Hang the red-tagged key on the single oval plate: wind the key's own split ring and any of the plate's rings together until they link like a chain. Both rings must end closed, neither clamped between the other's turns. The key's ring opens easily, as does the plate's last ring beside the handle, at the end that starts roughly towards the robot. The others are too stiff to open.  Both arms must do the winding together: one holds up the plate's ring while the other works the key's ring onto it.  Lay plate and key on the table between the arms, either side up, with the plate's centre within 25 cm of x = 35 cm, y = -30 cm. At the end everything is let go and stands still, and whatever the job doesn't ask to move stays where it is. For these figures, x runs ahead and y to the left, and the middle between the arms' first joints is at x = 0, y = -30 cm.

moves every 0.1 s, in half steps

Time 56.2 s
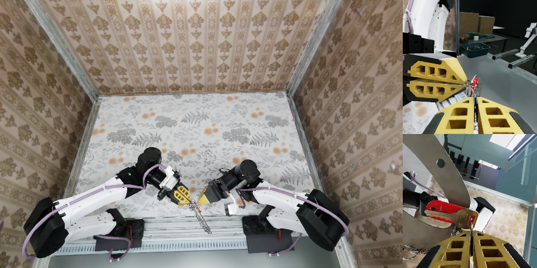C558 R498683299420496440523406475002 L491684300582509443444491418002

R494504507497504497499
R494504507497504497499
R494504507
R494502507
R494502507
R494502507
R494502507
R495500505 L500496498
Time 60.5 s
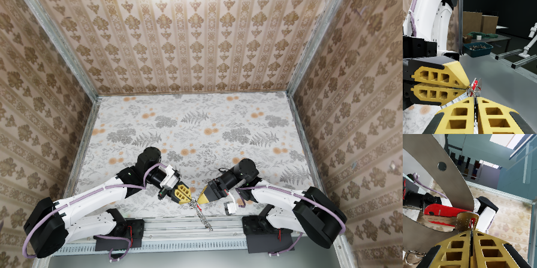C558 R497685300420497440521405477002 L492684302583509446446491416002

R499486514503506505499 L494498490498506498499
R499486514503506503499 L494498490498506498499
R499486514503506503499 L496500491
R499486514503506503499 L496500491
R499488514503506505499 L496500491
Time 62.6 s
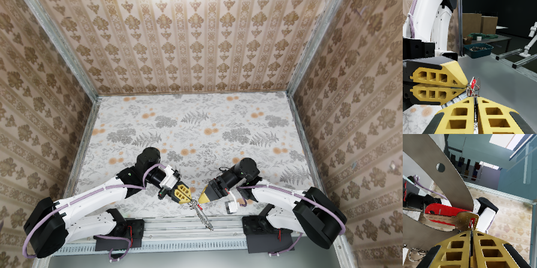C558 R498684300421498439519404479002 L492684302584508446446494416002

R500478520505510507499 L494502490495506503499
R500478520505510507499 L494502490495504503499
R500478520505510507499 L494502490495504503499
R500478520505510507499 L494502490495504503499
R500478518506510508499 L494502490495504503499
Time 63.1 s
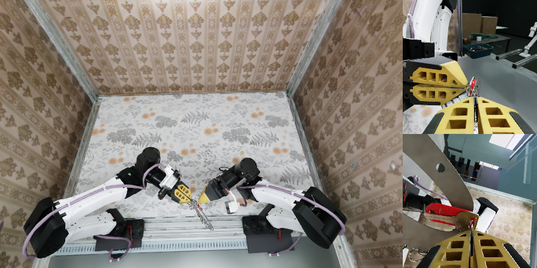C558 R498684300421498439519404479002 L492683302584508446446494416002

R500480518506510508499 L494504490495504505499
R500478518506510508499 L494504490495504505499
R500478518506510508499 L494504490495504505499
R500478518506510508499 L494504490495504505499
R500478518506510508499 L494504490495504505499
R500478518506510508499 L494504490495504505499
R500478518506510508499 L494504490495504505499
R500478518506510508499 L494504490495504505499
R500478518506510508499 L494504490495504505499
R500478518508510508499 L494504490495504505499
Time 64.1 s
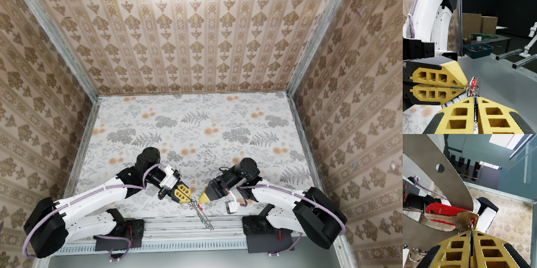C558 R498684300421498439519404480002 L492683302584508446446494416002

R500478518508510508499 L494504490495504505499
R498478520506510508499 L494504490495504505499
R498478520506510508499 L494504490495504505499
R498478520506510510499 L494504490495504505499
R498478518506508508499 L494504490495504505499
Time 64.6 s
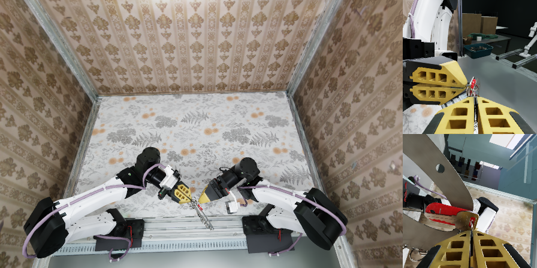C558 R498684300421498439519404479002 L492683302584508446446494416002

R498480518506508508499 L494504490495504505499
R498480518506510508499 L494504490495504505499
R498478518506510508499 L494504490495504505499
R498478518506510508499 L494504490495504505499
R498478518506510508499 L496504491495504505499
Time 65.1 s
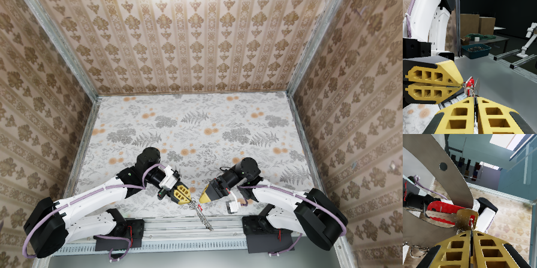C558 R499684300421498439519404478002 L492683301583508444444493417002

R494480519505510507499 L499504496
R493482515505508507499 L503506503
R502494490505494503499 L506506520501488504499
R509502479504488501499 L507504522503486503499
R509502479504488501499 L508504520504488501499
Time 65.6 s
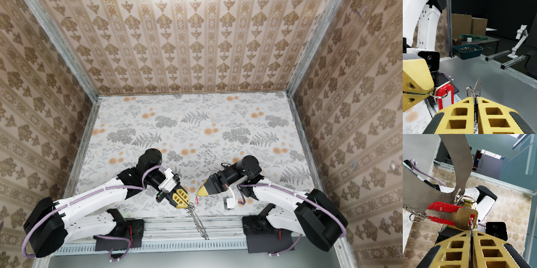C558 R497681306415496447520405476002 L490684297578507438439490421002

R508502481504488501499 L508502520504488501499
R508504481502488498499 L508502518504490501499
R507506485500490498499 L506500512502494500499
R505506487500494498499 L505498507
R502506492 L501500504
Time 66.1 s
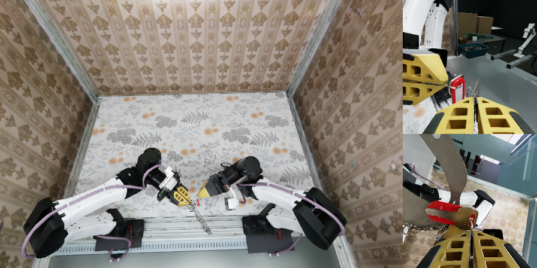C558 R498681304418496443522406475002 L491684299581508442443491418002

R501506494
R500506498
R500504498
R500504498
hold
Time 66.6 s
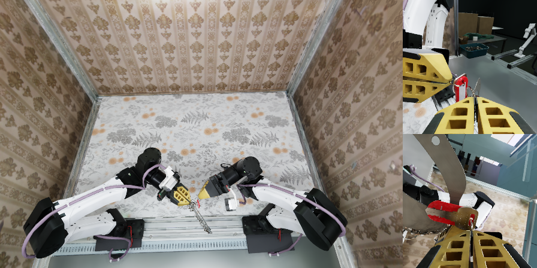C558 R498681303418496443522406475002 L491684300582508443443491418002

hold
hold
hold
hold
hold
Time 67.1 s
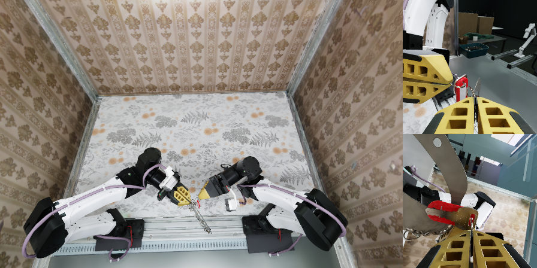C558 R498681303418497443521405475002 L491684300582508443443491418002

hold
hold
hold
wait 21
R504500499
R507500495
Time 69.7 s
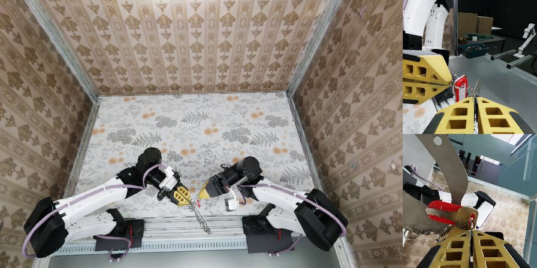C558 R498681303418496443521405475002 L491684300581508442443491418002

R510500494
R512498494
R508500494
R504504491
R501504488
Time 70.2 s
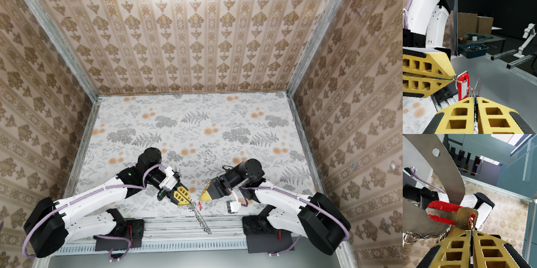C558 R500681301418496443522406475002 L491684300581508442443491418002

R499506487
R497508487
R494512490
R491512494
R488510497
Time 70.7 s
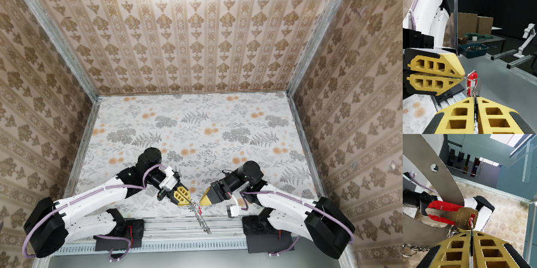C558 R499682298419496442521405476002 L491684300581508442443491418002

R491508502
R495504503
R497502503
R497502503
hold
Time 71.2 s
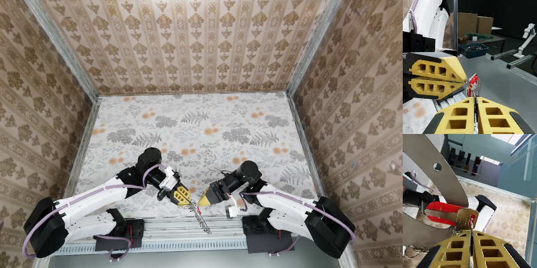C558 R498683298418496443521405476002 L491684300581508442443491418002

hold
hold
hold
R498504502
R498504502
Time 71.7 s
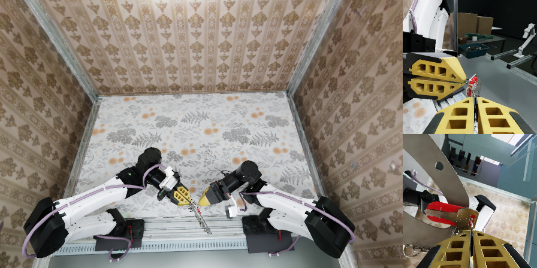C558 R498683298418497443521405475002 L491684300581508442443491418002

hold
hold
hold
R498500500
R498500502
R497498503
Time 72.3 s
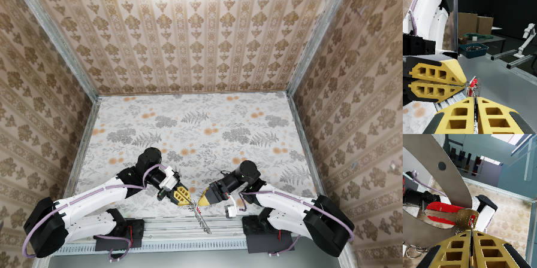C558 R498684298418497443520405476002 L491684300581508442443491418002

R499496506
R498494508
R498492510
R500492510
R500492508
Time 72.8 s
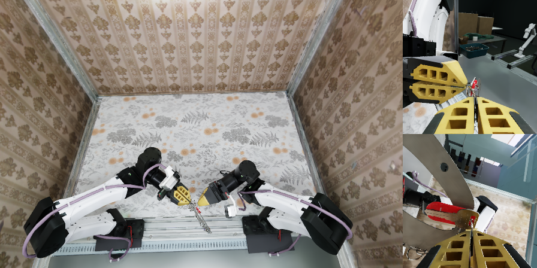C558 R497684298418497442521405476002 L491684300582508443443490418002

R500492508
R499492506
R500492508
R499492506
R499492506
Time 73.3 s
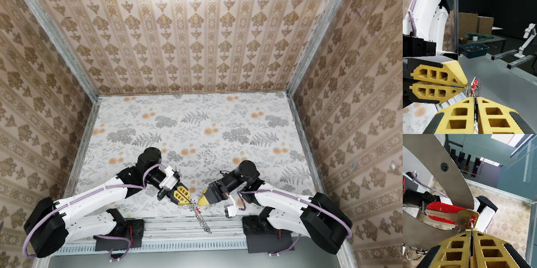C558 R497684298419497442521405476002 L491684300582508443443490418002

R499492506
R499492506
R499492506
R499494504
R499496504
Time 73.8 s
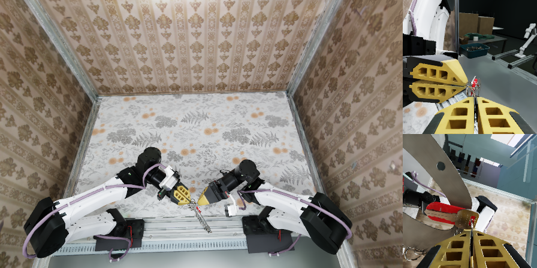C558 R497684299419497442521405476002 L491684300582508443444491418002

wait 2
R501498504
R501498504
R503498505
R503498503 L499500496
L499500496
R502504498 L499500496
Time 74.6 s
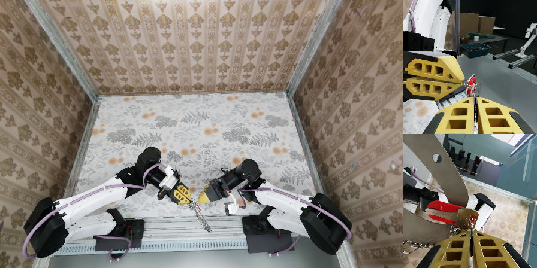C558 R498682300418496443522406474002 L491684301582508444444491417002

R501506496497498497499
R501506496
R501506496
R501506494
R501508496
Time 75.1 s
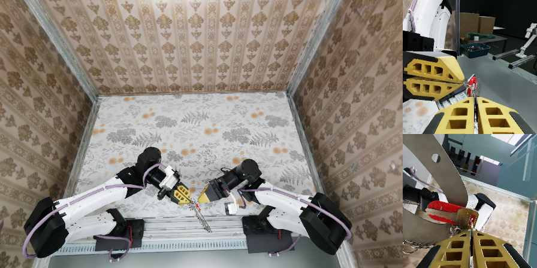C558 R498682300418496443522406475002 L491684301582508444444491417002

R501506496
R501508496
R503506497
R503506497
R503506497
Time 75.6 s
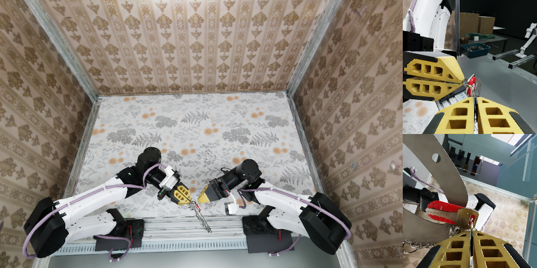C558 R498682300418496443522406475001 L491684301582508444444491417002

R501506496
R501506496
R500506498
R502506500
R500506500
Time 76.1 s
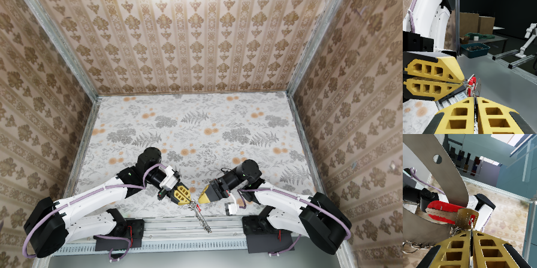C558 R498683300418496443522406475001 L491684300582508443444491418002

R500504500
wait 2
R500502498
R501502496
R501502494
R499500494
R499496496
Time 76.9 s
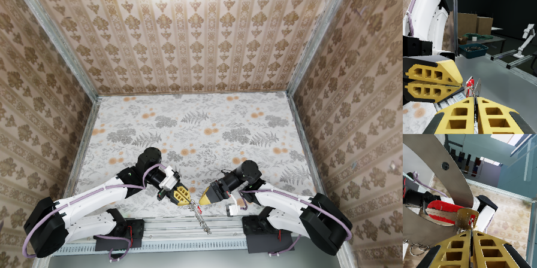C558 R499684299418497442520405477001 L491684299581508441442490419002

R497492495 L501500504
R497490495505502505499 L504502509502494500499
R498488491507500506499 L505504513504490501499
R500488492508498508499 L505504513504490501499
R500488492508498508499 L505504513504490501499
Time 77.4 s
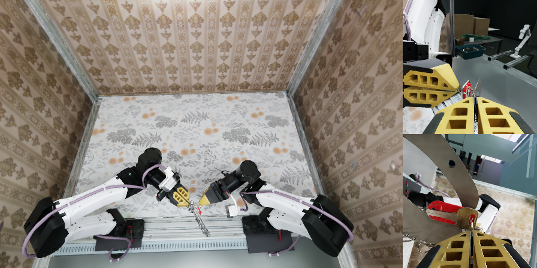C558 R498685299418497444517404480001 L491683299580507440441490420002

R499488494508498508499 L506504512504492501499
R499486494510498508499 L504502509502494500499
R499484494510498508499 L503502507502494500499
R499484496510498508499 L503502507502494500499
R498484498506500508499 L501502504
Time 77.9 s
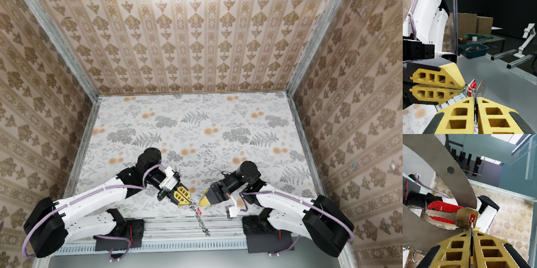C558 R499685298418497443519404478001 L491684300581508443443492418002

R498486500505500505499
R498486500505500505499
R500488502505500505499
R500490502
R500494502
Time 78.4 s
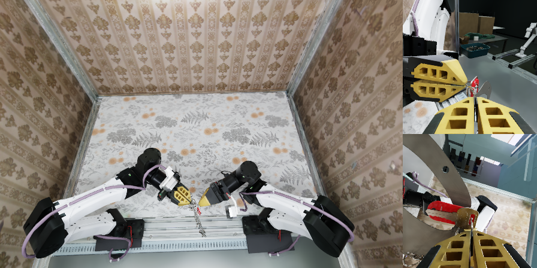C558 R498684298418497443520405476001 L491684300582508443444492418002

hold
hold
hold
hold
hold
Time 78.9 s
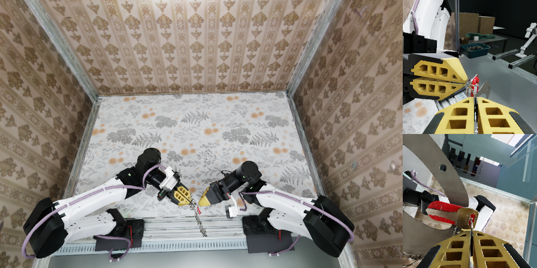C558 R498683298418496443522406475001 L491684300582508444444491417002

hold
hold
R501504504
R501504504
R501502506
hold
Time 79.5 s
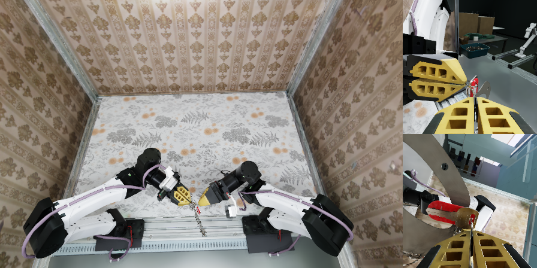C558 R498683298418496443522406475001 L491684300582508443444491418002

hold
R504502501
R504502501
hold
R502502498
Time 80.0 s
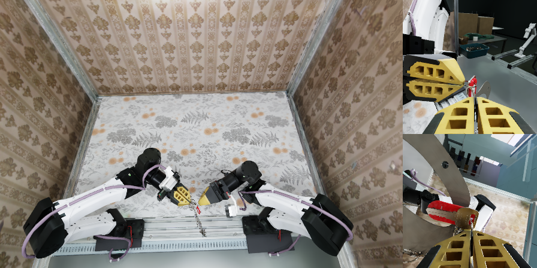C558 R498683299418496443522406475001 L491684300582508443444491418002

hold
hold
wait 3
R500502502
R498502502
hold
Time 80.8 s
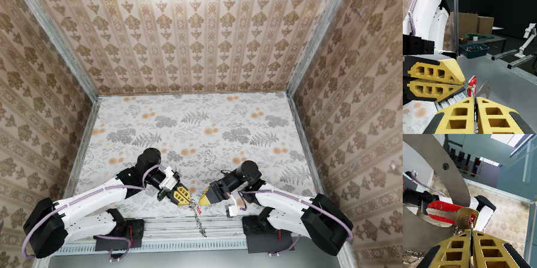C558 R498684299418496442522405475001 L491684300582508443444491418002

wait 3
R500500502
R499500504
R499500506
R501498506
R501494506
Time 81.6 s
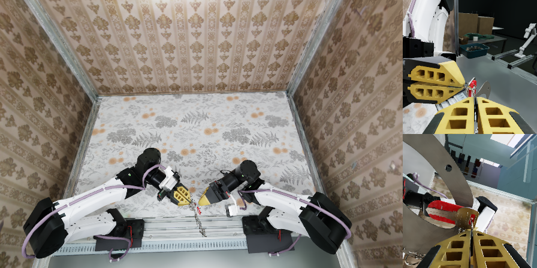C558 R498684299419497441520405477001 L491684300582508443444491418002

R501494506
R499494506
R499494506
R499494506
R499494506
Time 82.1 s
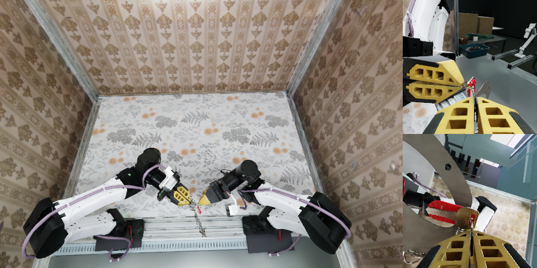C558 R498684299419497441521405476001 L491684300582508443444491418002

R499496504
R497498503
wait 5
R497500503
R499500506
R498500508
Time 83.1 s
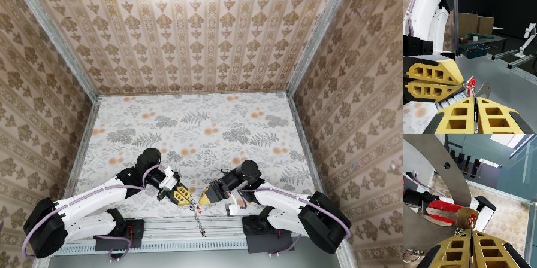C558 R498684299419497441522406475001 L491684300582508443444491418002

R498500508
R499500506
R499500506
R499498506
R499500506
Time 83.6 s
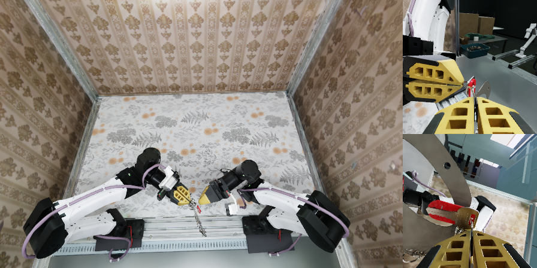C558 R498684299419497441522406475001 L491684300582508444444491418002

R499500504
R499500504
R499500504
R499500504
R501500504
R501500506
R503500507
R503500507
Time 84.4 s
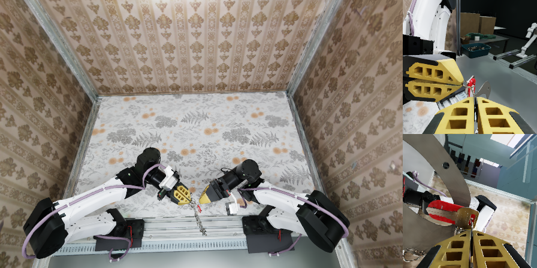C558 R499684300419497441521405476001 L491684301583508444445491417002

R501498504
R501498504 L499498496
L499498496
L499498496
L499498496
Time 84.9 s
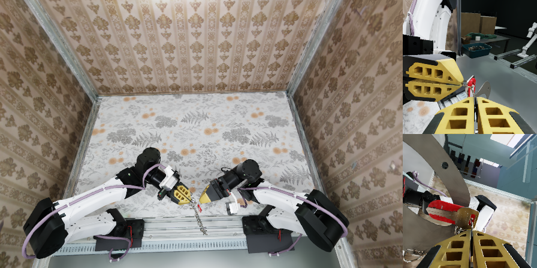C558 R499684300419497441521405476001 L491684301583508445445492417002

L499500496
L499500496
L499500496
R498500502 L497500495
R495498503 L497500495
R495498503 L497500495
R495498503 L499500496
R495498503 L499500496
R495498503 L499500496
R495498503 L497500495
R495498503 L499500496
R495500503 L499500496
R495500503 L499500496
R494498501 L499500496
R494496501 L499500496
